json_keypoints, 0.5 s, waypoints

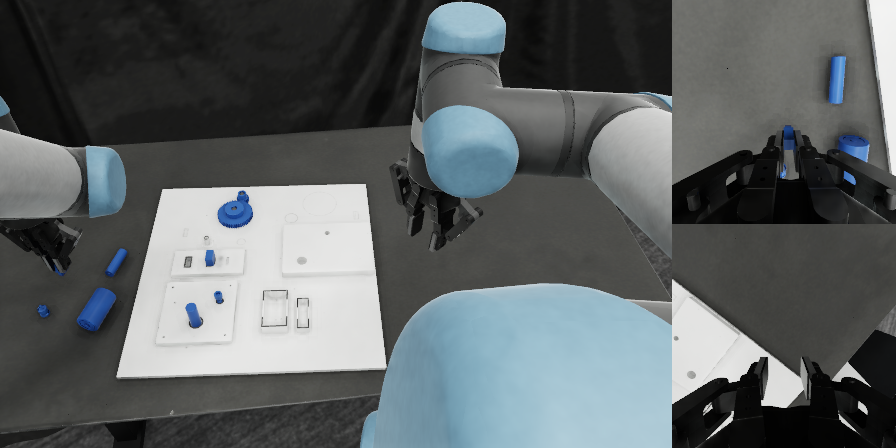R 340 -191 178, 0 0 -100, -83 -56 -1, 30. L 460 348 65, 0 0 -100, -35 -94 0, 9. Camera -130 2 726, 67 -10 -74, -15 -99 0
{"right": {"points": [339.7, -191.6, 297.6, 360.9, -177.1, 177.7, 319.2, -205.1, 177.5]}, "left": {"points": [460.3, 347.7, 184.7, 455.0, 334.4, 64.7, 465.0, 361.2, 64.7]}}

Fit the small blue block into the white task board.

{"right": {"points": [339.8, -191.6, 297.6, 361.0, -177.0, 177.7, 319.2, -205.1, 177.5]}, "left": {"points": [478.8, 164.7, 187.2, 469.8, 186.6, 69.1, 473.0, 205.9, 74.2]}}
